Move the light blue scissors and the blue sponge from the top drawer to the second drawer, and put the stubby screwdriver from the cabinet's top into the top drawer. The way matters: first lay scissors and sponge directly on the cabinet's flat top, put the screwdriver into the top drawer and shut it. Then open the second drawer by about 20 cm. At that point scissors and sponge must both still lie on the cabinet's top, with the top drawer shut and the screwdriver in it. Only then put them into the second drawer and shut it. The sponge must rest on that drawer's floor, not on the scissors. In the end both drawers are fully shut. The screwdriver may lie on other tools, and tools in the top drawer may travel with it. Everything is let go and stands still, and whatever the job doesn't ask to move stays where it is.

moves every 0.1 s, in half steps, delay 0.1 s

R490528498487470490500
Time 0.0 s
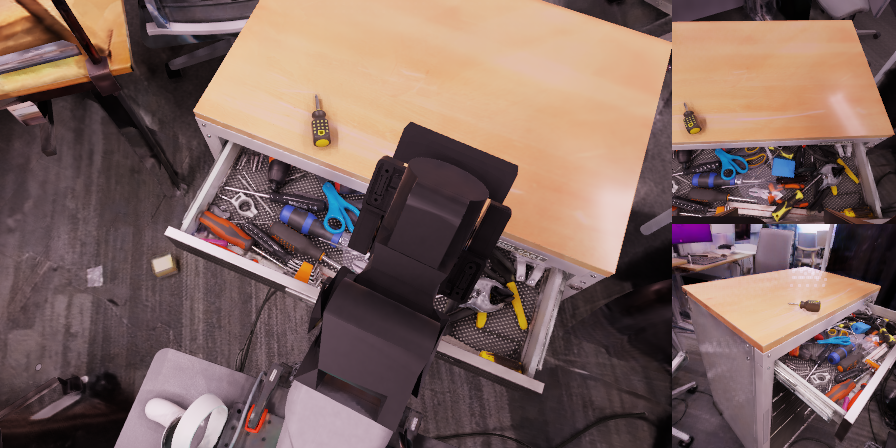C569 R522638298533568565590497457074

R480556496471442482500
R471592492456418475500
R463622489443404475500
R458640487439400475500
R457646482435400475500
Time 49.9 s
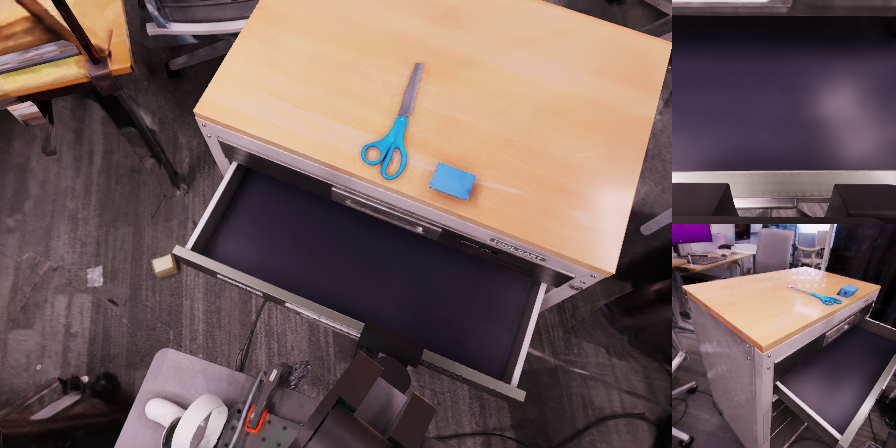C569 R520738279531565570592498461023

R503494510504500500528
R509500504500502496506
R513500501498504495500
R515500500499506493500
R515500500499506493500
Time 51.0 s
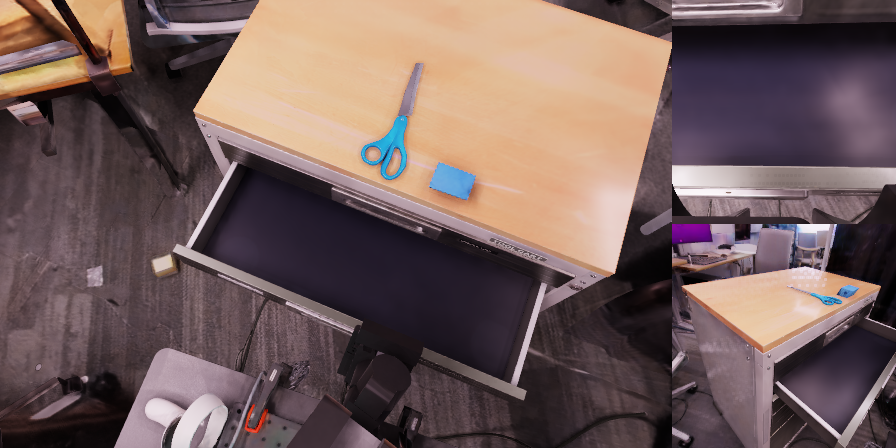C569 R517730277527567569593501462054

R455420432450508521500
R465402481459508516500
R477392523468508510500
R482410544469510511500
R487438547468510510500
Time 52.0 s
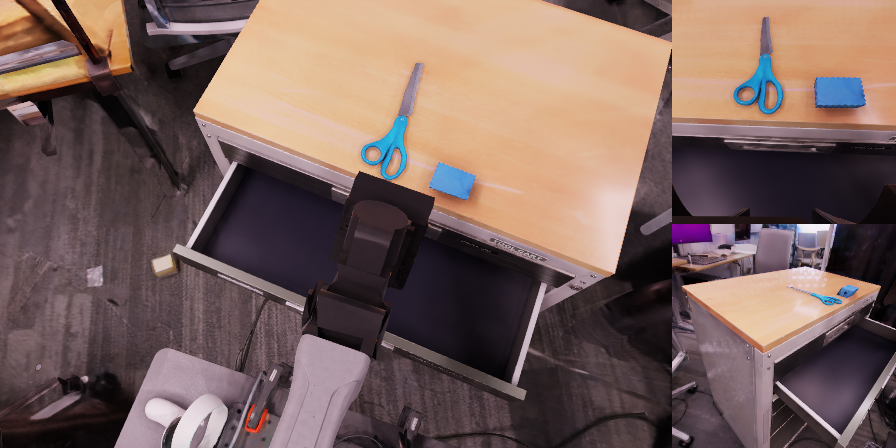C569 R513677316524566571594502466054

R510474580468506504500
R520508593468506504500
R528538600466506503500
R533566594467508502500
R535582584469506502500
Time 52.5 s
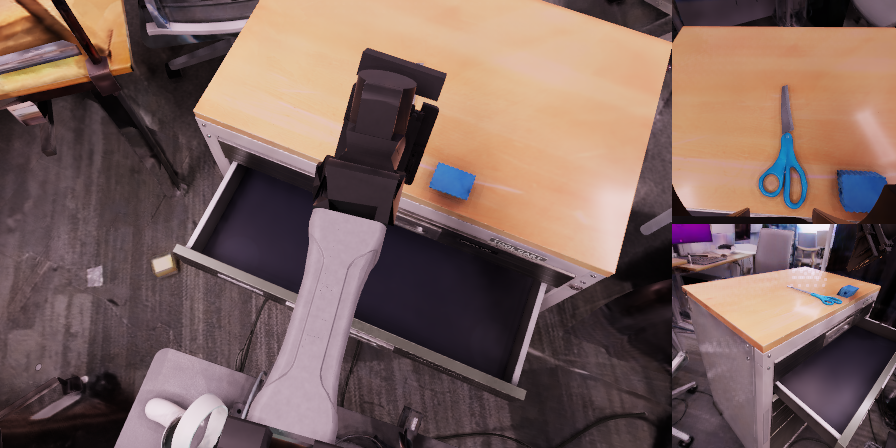C569 R516664344524564573594502467054

R530594553469506502500
R530596536471506501500
R523584503471506501500
R517574481471506501500
R514562467473506502500
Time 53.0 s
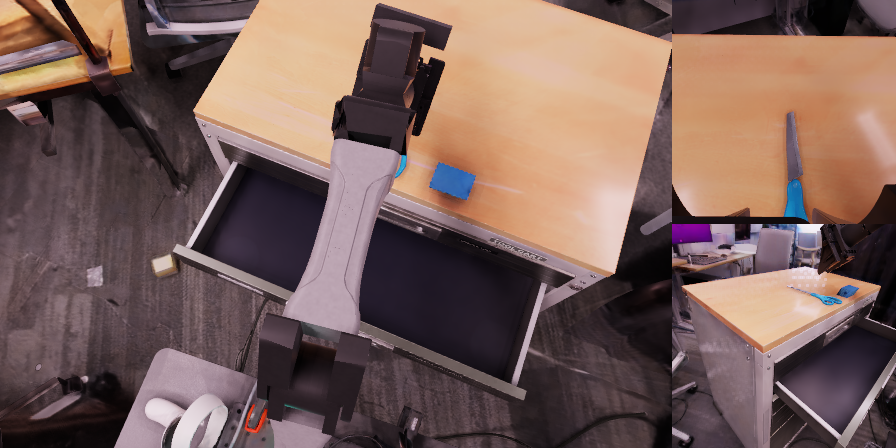C569 R520671361524566571594502467054

R514556467476506501500
R514556467476506501500
R511554468476506501500
R507548473478504502500
R503534477484502502500
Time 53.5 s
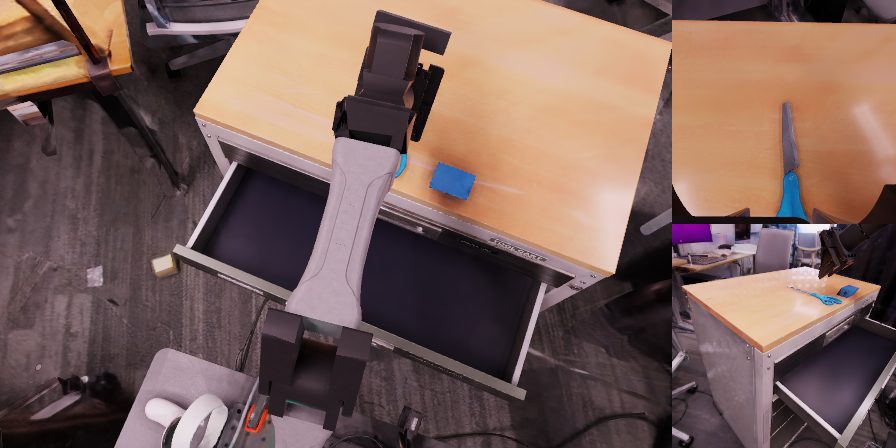C569 R520676358525571566594499465054

R502514486491500501500
R500496494
R503490499
R501490503
R503490503
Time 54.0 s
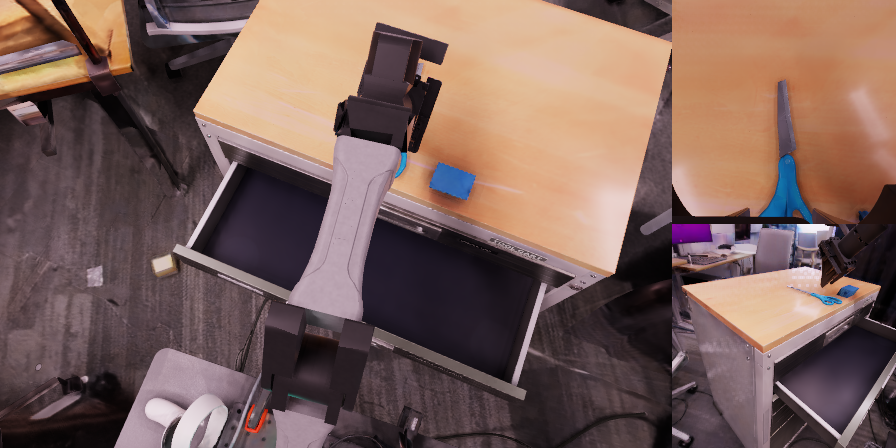C569 R520679356525574562594498465054

R503490503
R501490503
R501490503
R501490503
R501492503
R501492503
R502492501
R501492503
R501494503
R501494503
R500496500
R500496500
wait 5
R509510515502498501493
R516522528502498501493
R526534543502498501494
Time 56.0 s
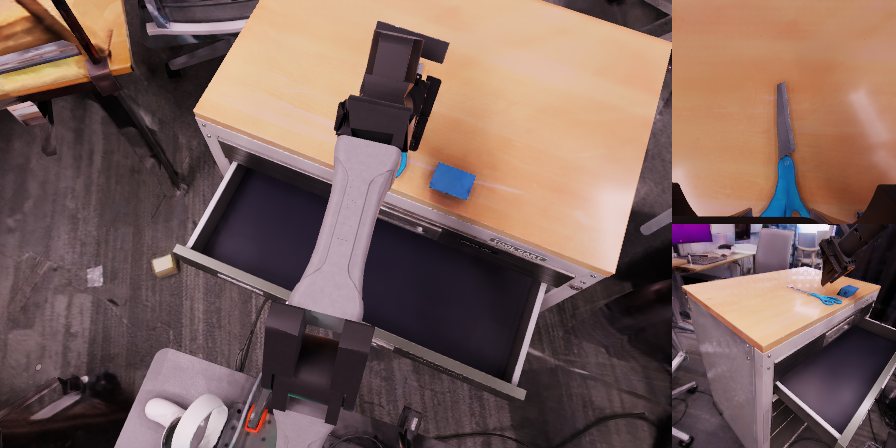C569 R521678356525573563593498465043

R527554555
R521580548495498502500
R513592538491498505500
R506588528491496505500
R504574528494496504500
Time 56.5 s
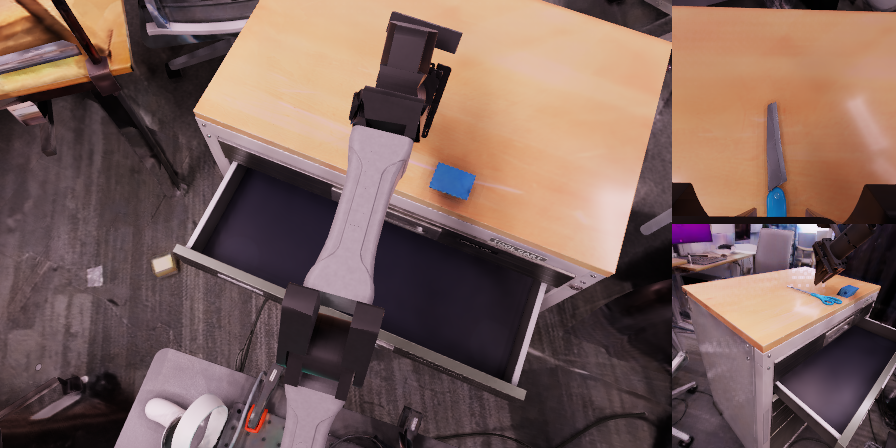C569 R526683364527572564593498464042

R502554522
R501542520
R498538516
R498538514
R497542514
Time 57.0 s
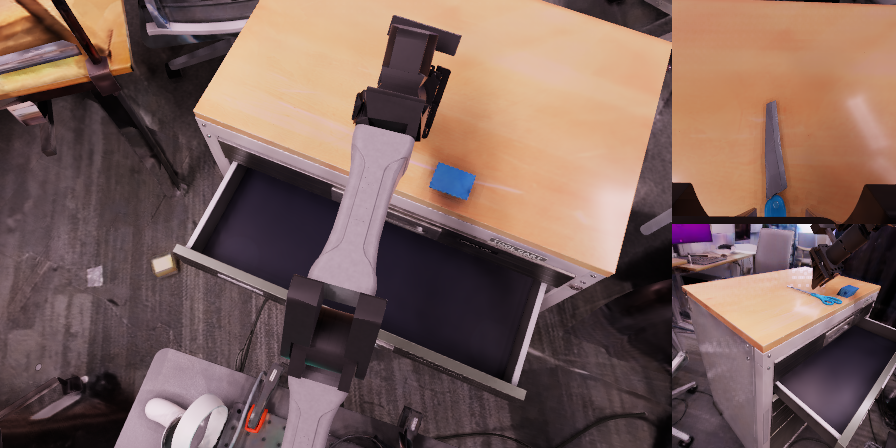C569 R527685365527572564593497464042

R497542512496498505500
R497538507496498505500
R497528503
R497510501
hold
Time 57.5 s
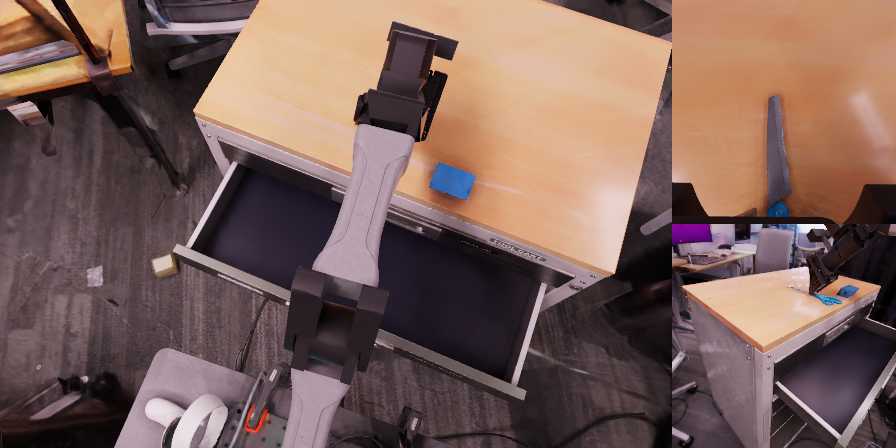C569 R526690366525574563594498465042

hold
hold
R502506501500500500495
R503514503501500498495
R502516501500500500491
R500518496498500499491
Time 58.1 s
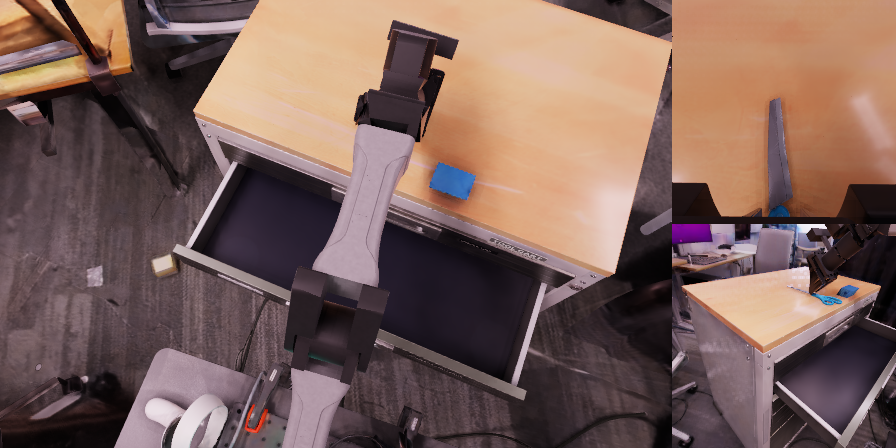C569 R527690368525572565594499465035

R499520491496500500491
R497516490496500500491
R499510491496502500491
R499508491496502500491
R493478484498498499493
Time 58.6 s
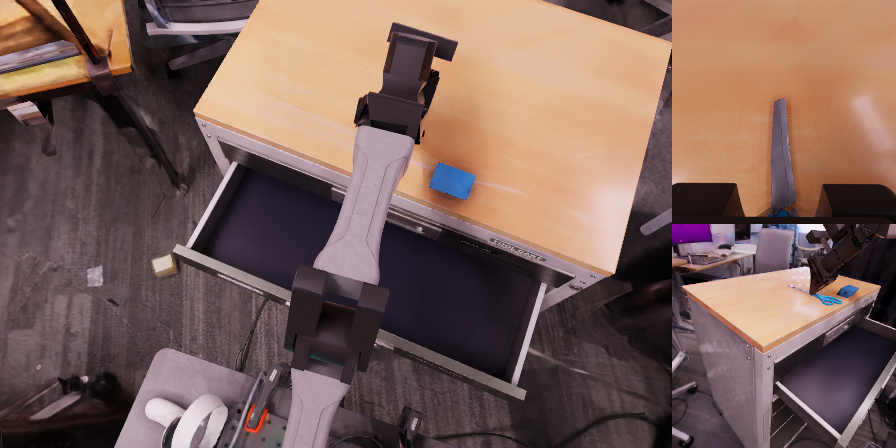C569 R527691368525572565594499465016

R489448480499496497495
R470424468503476497495
R450400453507456494505
R422402422507428494500
R404408408511408494500
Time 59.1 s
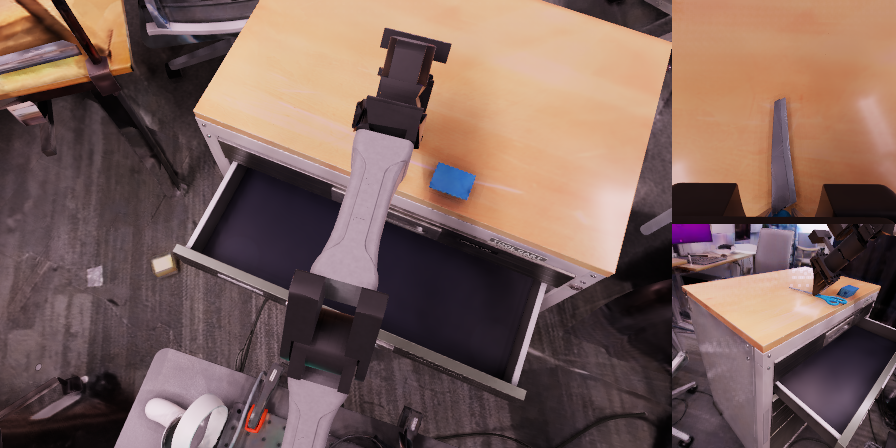C569 R521688361514575565598499480015

R397426399512398496500
R397444397512394498500
R399454398512394498500
R399462389509394499500
R398470386509396499500
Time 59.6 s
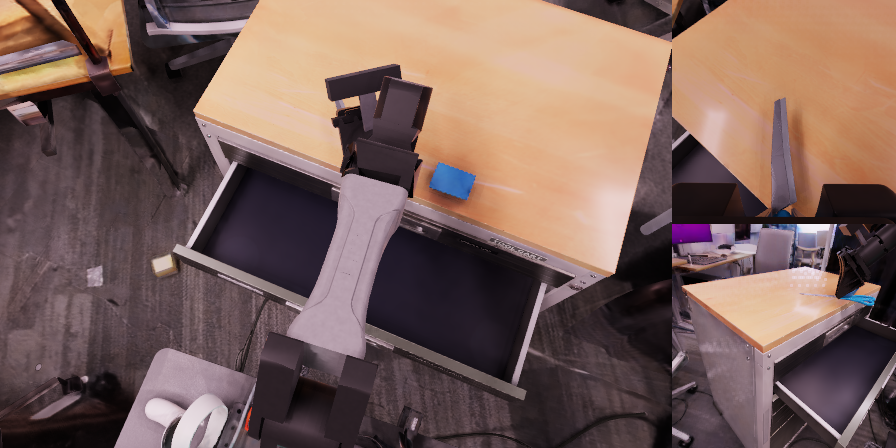C569 R505683342474573563592500539015

R398476386510398497500
R415518407510414496500
R428558427510428496500
R455600458510456497500
R475620487512476498500
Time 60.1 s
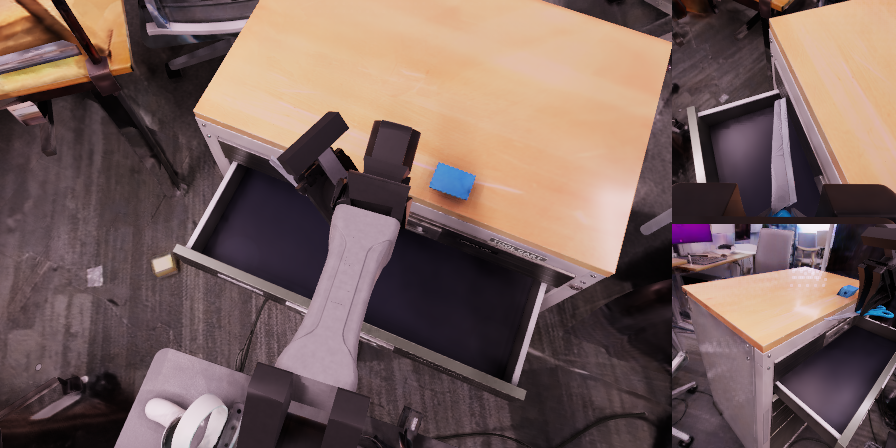C569 R492693325447573544564500577015

R488626514515488495500
R494634530517494496500
R496636526512494496500
R492632518510496497500
R493600517510496497500
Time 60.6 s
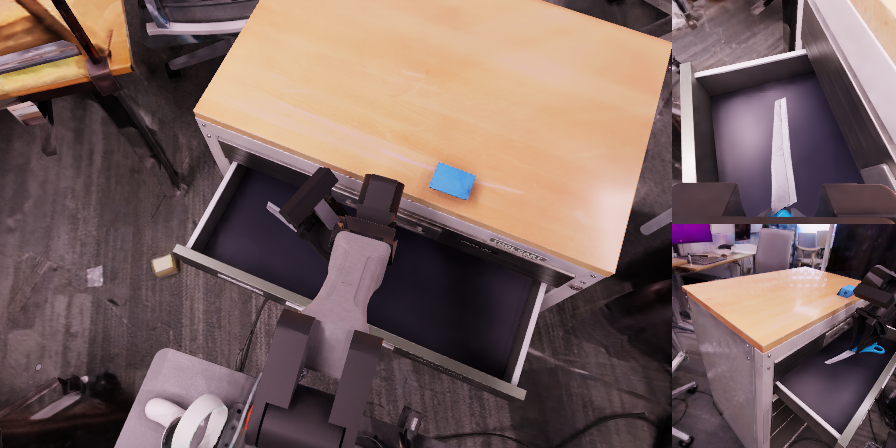C569 R491722322446573541562501579015

R493574517510496497500
R494556519510496497500
R494550519510496497500
R491554507504496500500
R487558495497496501500
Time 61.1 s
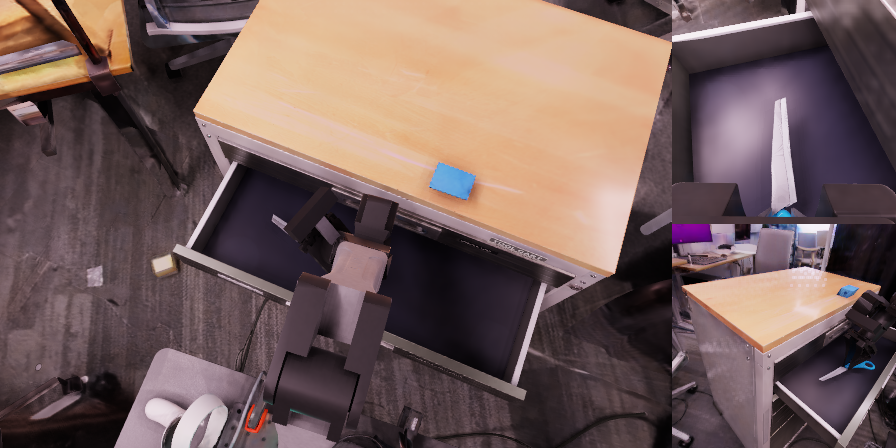C569 R491736324446572543562499579015

R487540495
R488520497
R488504502
R490500504
R488500502
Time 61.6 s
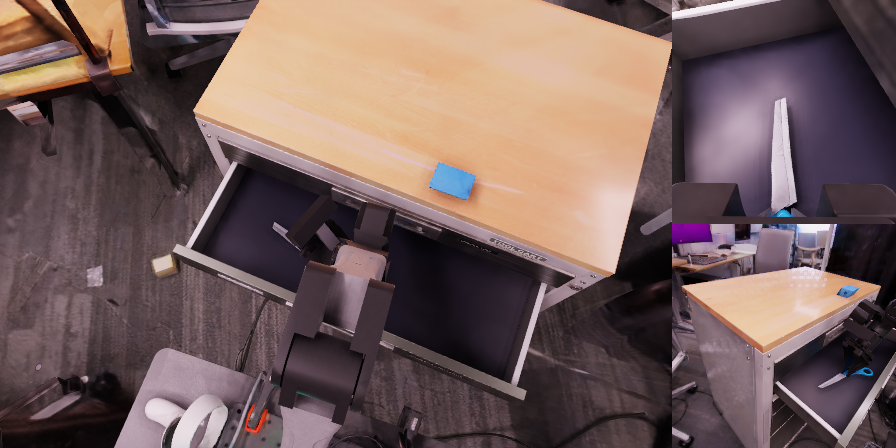C569 R491741323446573542562501579015

R489500500
R489500500
R492502499
R496500498
hold
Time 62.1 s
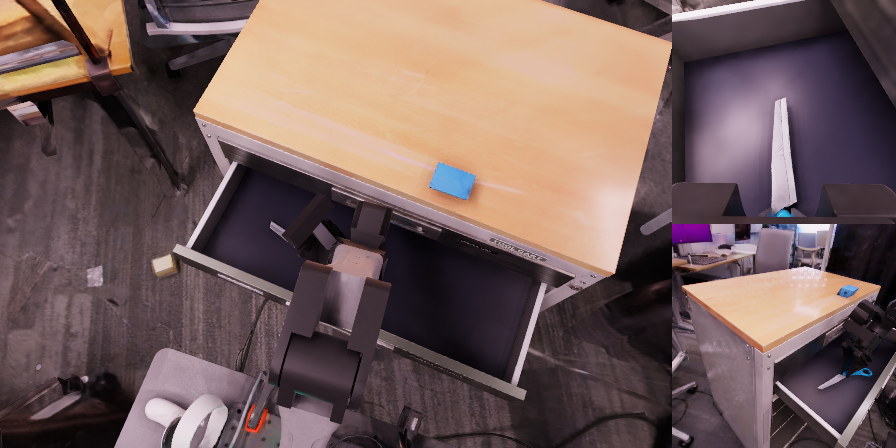C569 R490741323445573541560500580015

hold
hold
R501500498500500500540
R501500498500500500540
R501500498500500500540
R502500501500500500525
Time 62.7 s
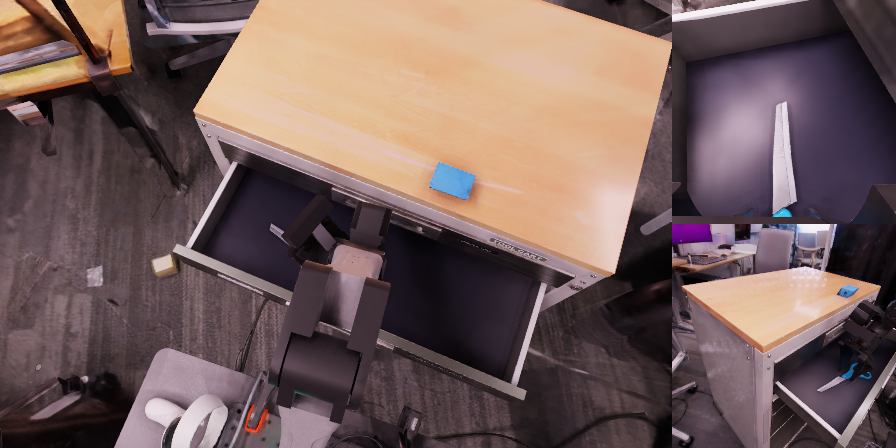C569 R489741323445573541560501580054

R502500501500500500510
hold
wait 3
R497472490496500500500
R494444478491500501500
R499414471490500498500
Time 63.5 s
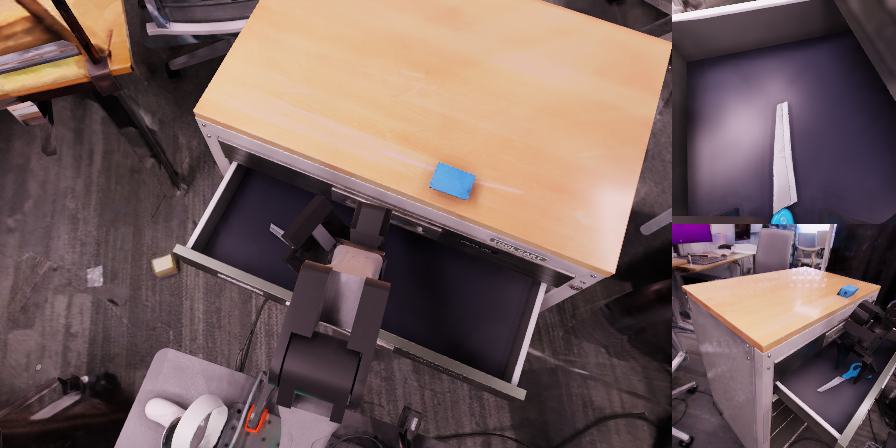C569 R489741322445573540560501580072

R506386470490500494500
R524364469491498481500
R539356462487496473500
R555346462485494463500
R564338459487494458500
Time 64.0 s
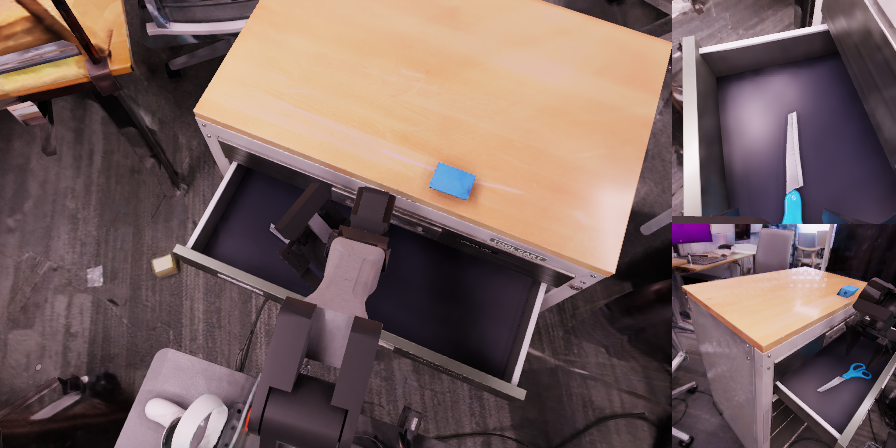C569 R492719319449578536558500582072

R568336455486494455500
R570336445484494455500
R579340446484496450500
R587342447483494447500
R611358468484494439500
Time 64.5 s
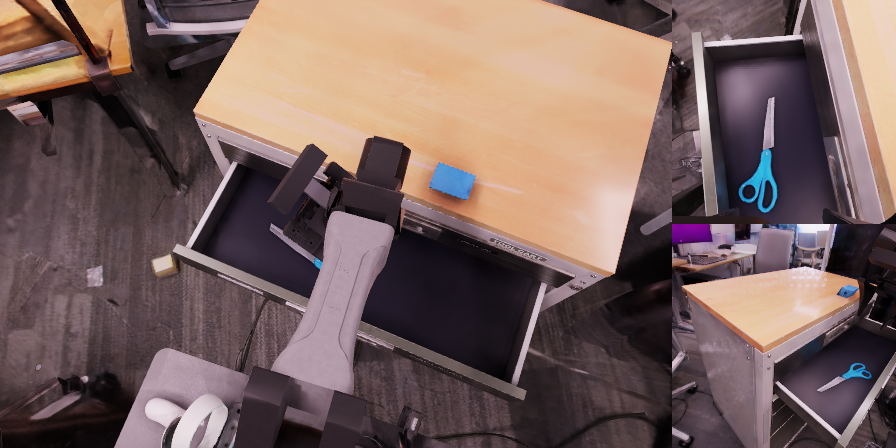C569 R504688319469589534551485585072

R632374485486494434500
R650420508484494433500
R659470522479496435500
R645510527476498447500
R626520530479500457500
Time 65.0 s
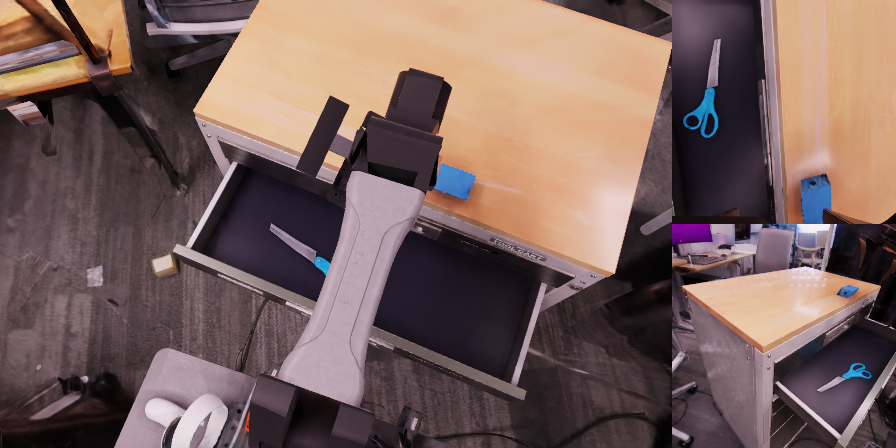C569 R526670328498593538540466585072

R591522527485502472500
R565522525490502483500
R538514507491502490500
R523506492492502492500
R514498482492504494500
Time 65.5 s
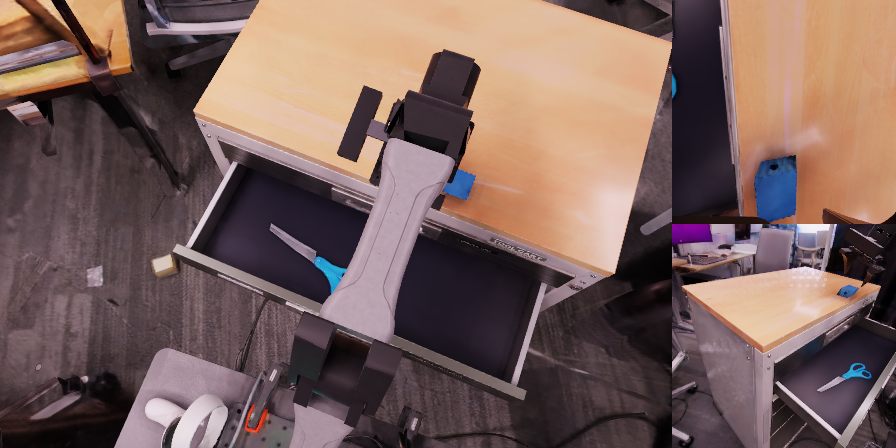C569 R540676337510594534535465587072

R514492482493504495500
R512492481493504495500
R512492481493504495500
R511494483493504495500
R509496489495502496500
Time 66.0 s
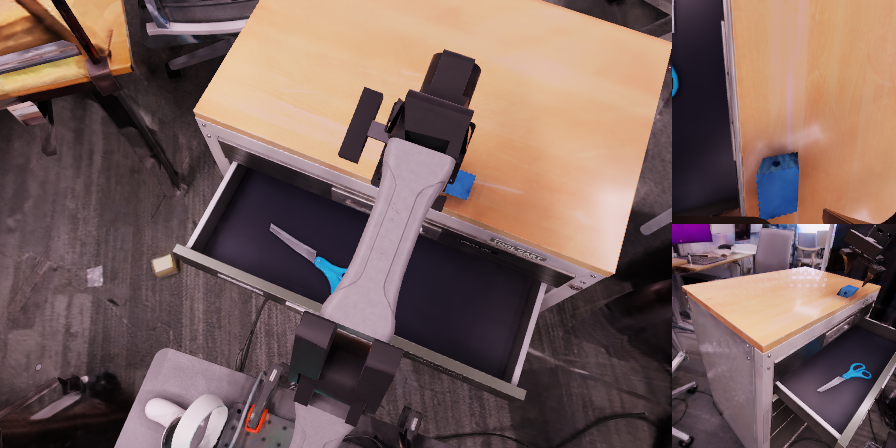C569 R541675336511594532535466587072

R505498493
R501504498
R500504500
R499504502
R499504502
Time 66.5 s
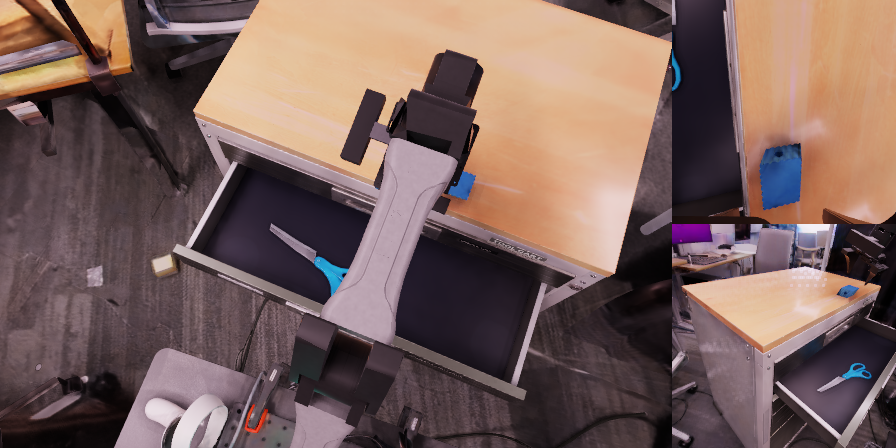C569 R542675335513594531535467588072

R499504502
R499504502
R499504502
R499504502
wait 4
R507518514504498502500
R514534523506494500500
R517548527504494500500
R515554526504496500500
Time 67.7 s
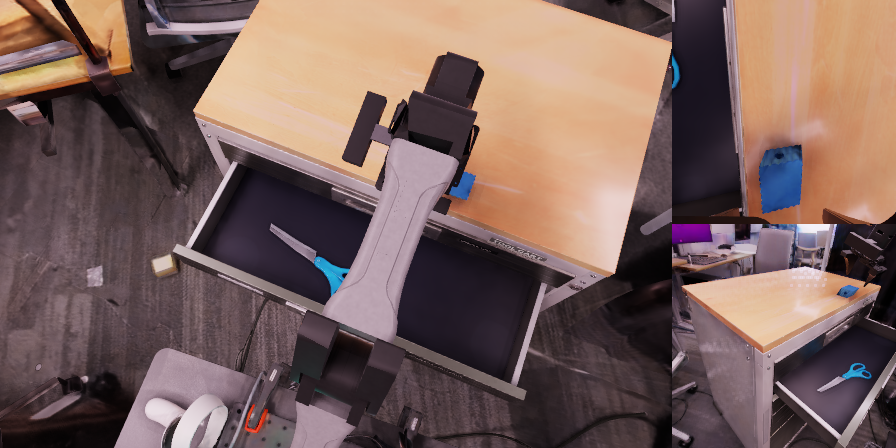C569 R543679335513595529534468589072

R511546526504496500500
R506540522506498500500
R504524521506498500500
R503514519506498500500
R503502519508498501500
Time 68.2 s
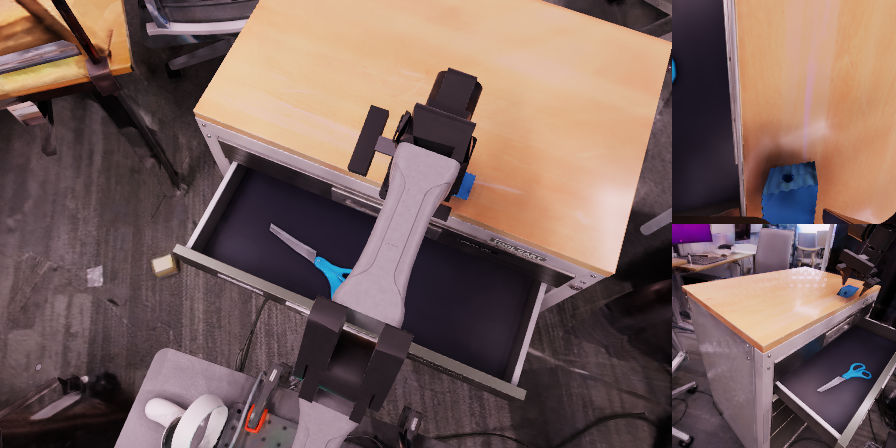C569 R544686336512595527533470590072

R502498516508500501500
R502498516508500501500
R502498516508500501500
R501498513506500500500
R500500511
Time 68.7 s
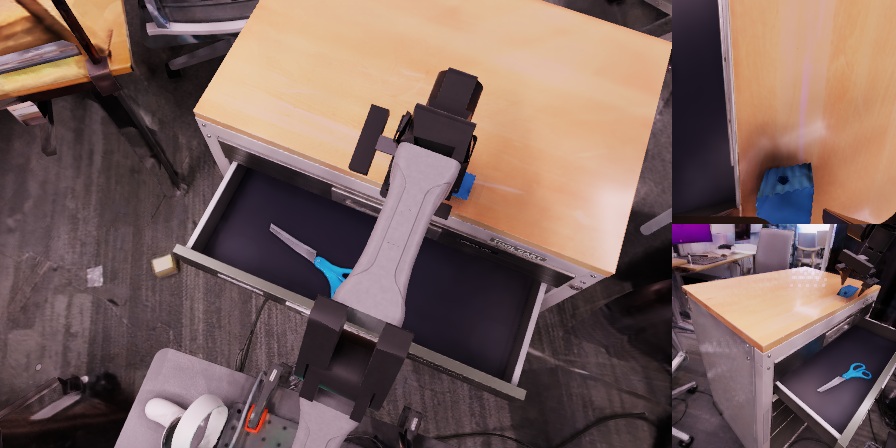C569 R545686337512595530533468589072

R500500506
hold
hold
R500496500
R500494500
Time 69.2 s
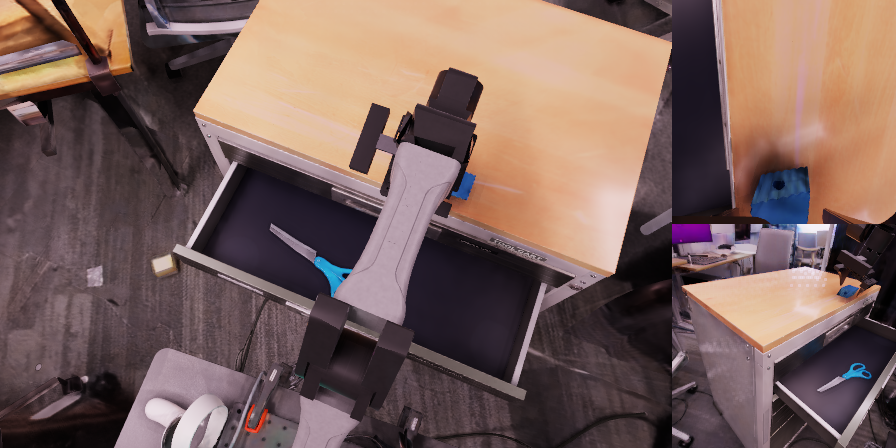C569 R545687338512595530533468589072

R500494500
R500494500
R500496500
R500496500
R500496500
R501500503503500499495
R502504505503500499495
R501506503502500501491
R500506500500500500491
R499508497497500501491
R498508495497500501491
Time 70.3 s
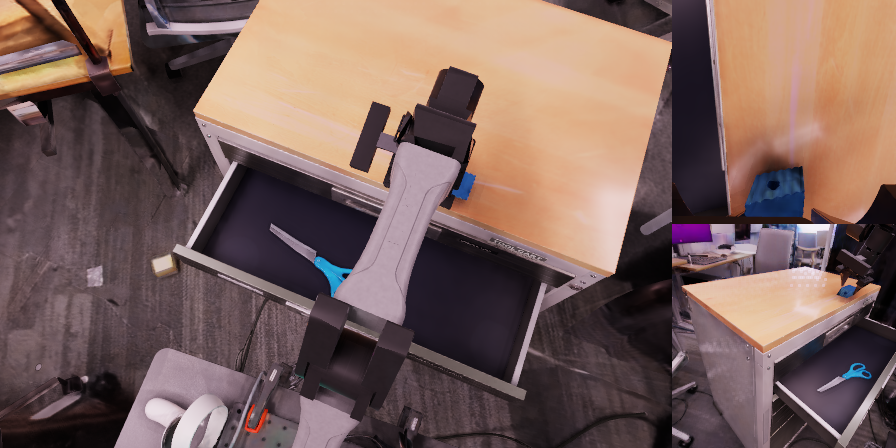C569 R545686339512594531532466588053

R498508495497500501491
R498508495497500501491
R500508496497500501491
R500508496497500501491
R500508496497500501491
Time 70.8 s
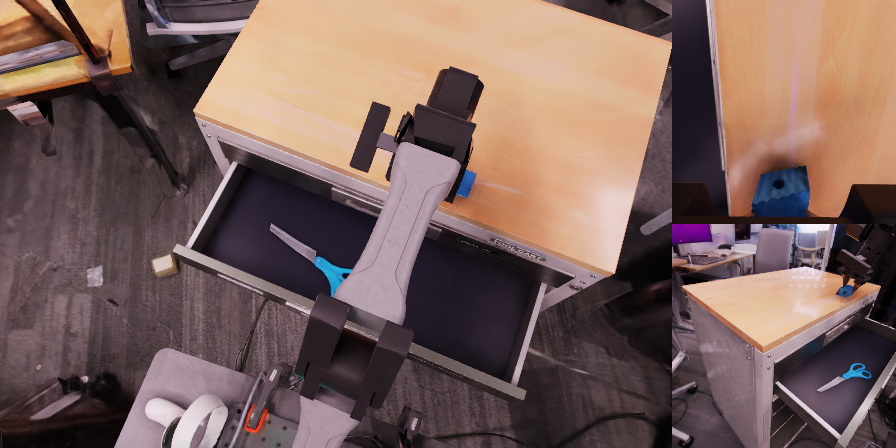C569 R545686339512594531532466588033

R500508496497500501495
R493480484497500501495
R489452469497500501491
R483434447500502500495
R476418423505502498495
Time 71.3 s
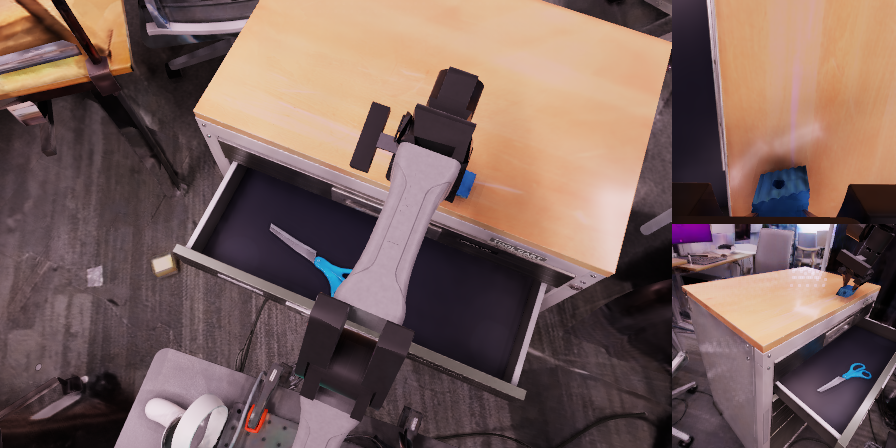C569 R545686338512594531532467589030

R467420387510504496495
R465424375516504492505
R477472404523504490500
R488518439526504489500
R501574483524502488500
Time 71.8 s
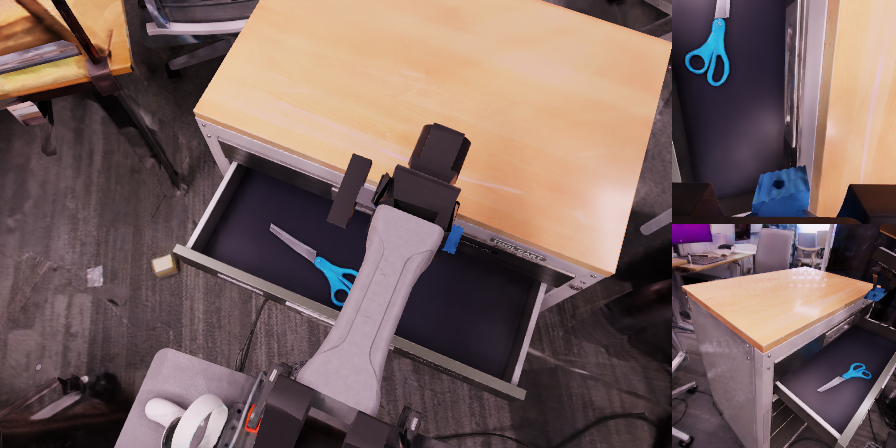C569 R537685312512595529535469588030

R508604512522502489500
R515608532522500489500
R519606543523500490500
R517614537518500492500
R511618526513500495500
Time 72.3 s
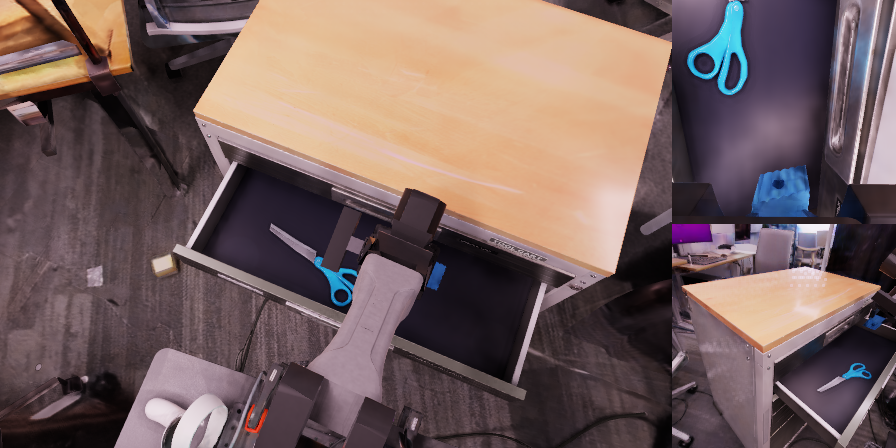C569 R535713308513595530535468588030

R509594521510500496500
R510568523511500494500
R513548527513500495500
R513544527511500494500
R507548516506500496500
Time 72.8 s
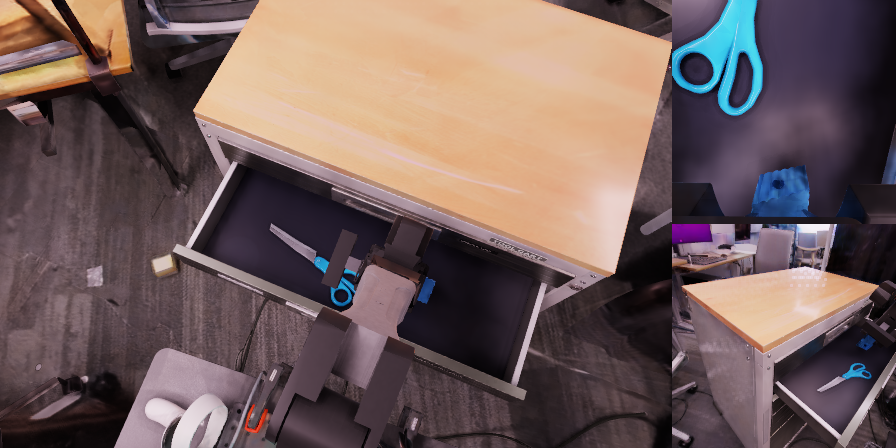C569 R535730308512595529535468588030

R501552503503500499500
R500534500
R502514505
R505498513
R505494513
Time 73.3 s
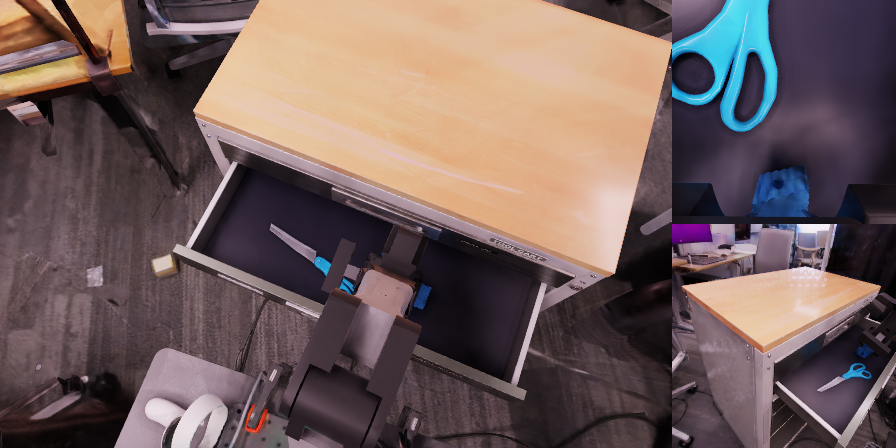C569 R535738307512595529535469588030

R504496510
R503496508
R504496506
R502498505
R503498503
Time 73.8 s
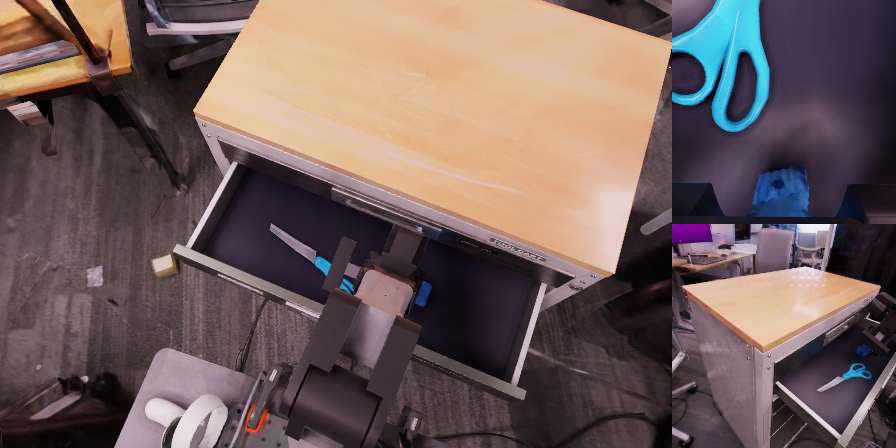C569 R535738308513594530535467588030

R501498503
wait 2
R501498503500500500526
R501498503500500500526
R501498503500500500518
hold
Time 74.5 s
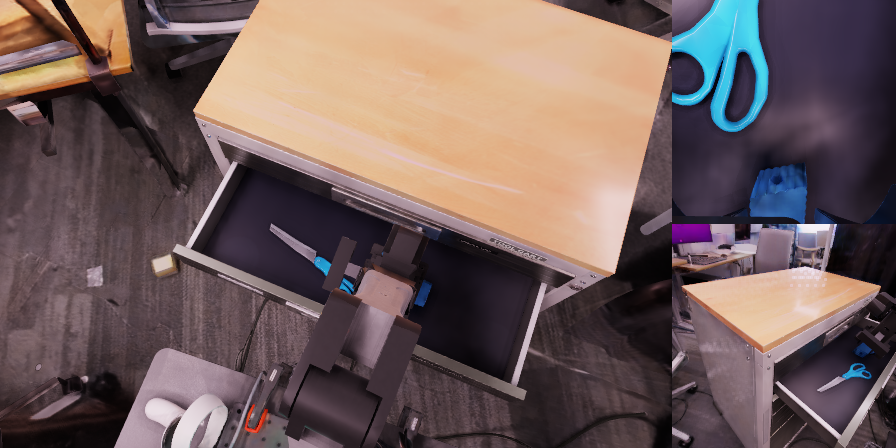C569 R535738308513594531535467588057

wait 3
R493470484497504503500
R484442465496508505500
R473414454504530512500
R466386451515550515500
R452386448529578525500
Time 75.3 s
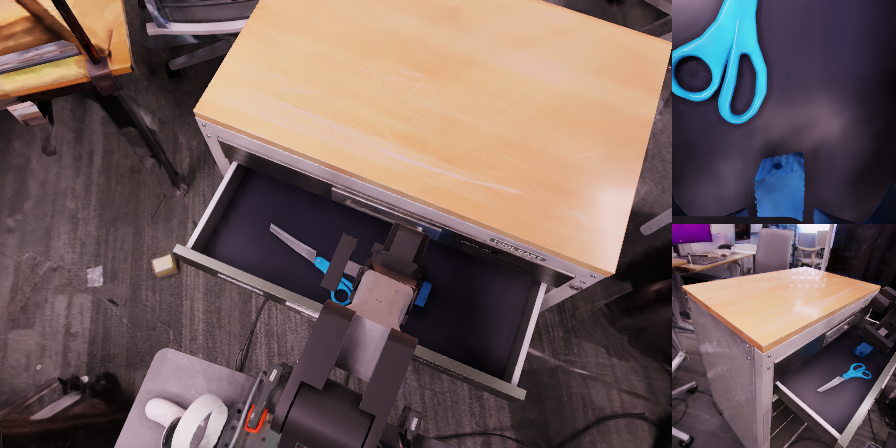C569 R534728306514593533544464582057

R437404442536596534500
R425432435540606545500
R417448433544608551500
R413468432549606555500
R416478437555604555500
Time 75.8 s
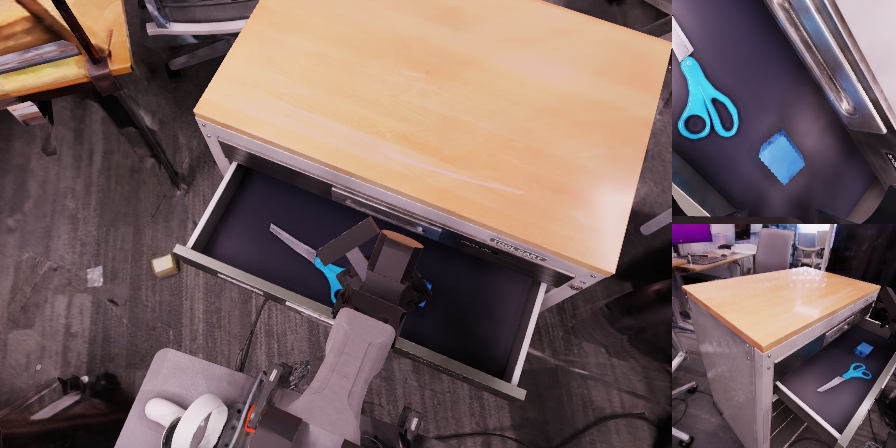C569 R526713297519587546584462538057

R419488445562600554500
R423494455567598552500
R439502475571580542500
R456510491573568532500
R481520514567544515500
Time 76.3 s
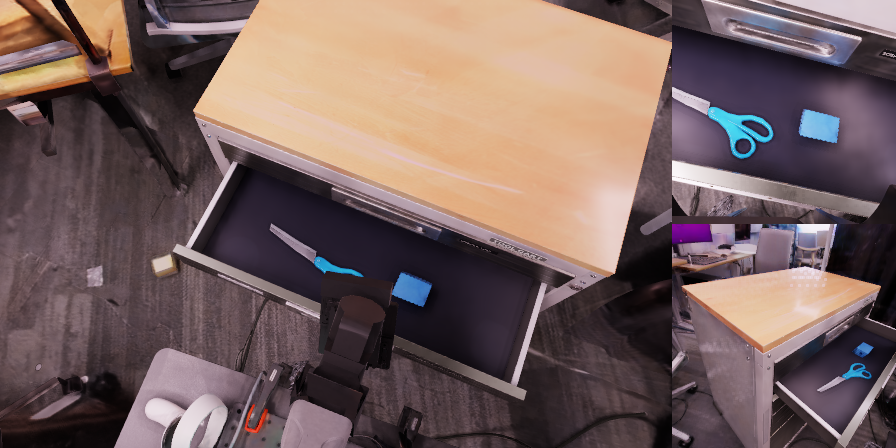C569 R509715284524575562597489477057

R499524534561526499500
R514530545552514489500
R517534542545508486500
R514540523529506488500
R512540513516506492500
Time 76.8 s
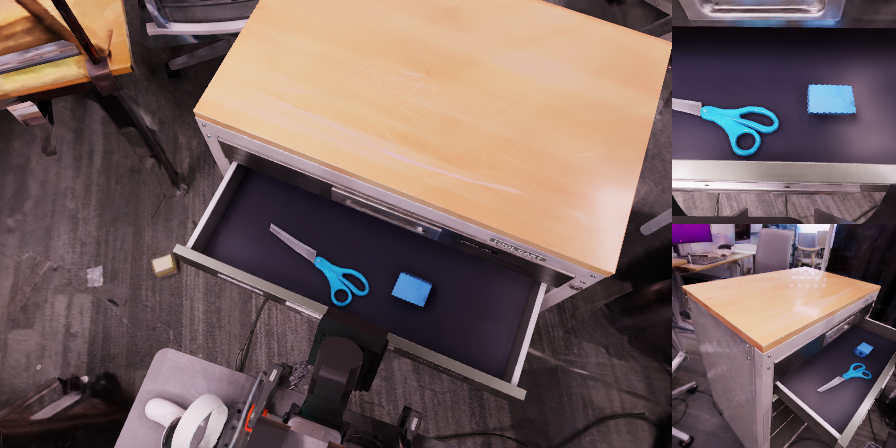C569 R505733281528567569593499464057

R513506521519506491500
R514482523519506491500
R515466526522506489500
R512472518515504491500
R507482505509504495500
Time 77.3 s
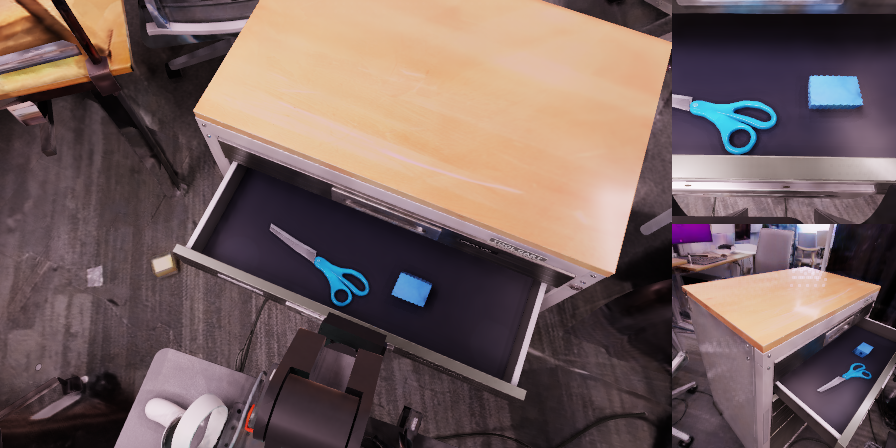C569 R506738283529563572593499463057

R503490497503504497500
R502494494
R500496494
R499496497
hold
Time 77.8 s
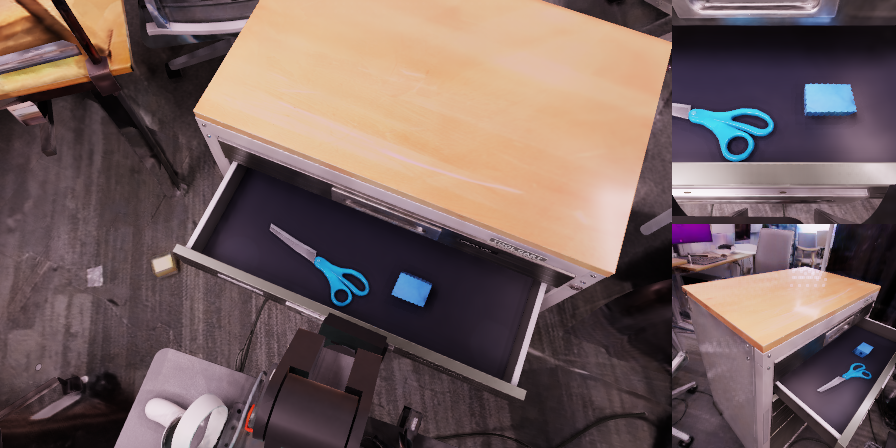C569 R507737283532561572592498461057

R501496503
R501496503
R501496503
hold
hold
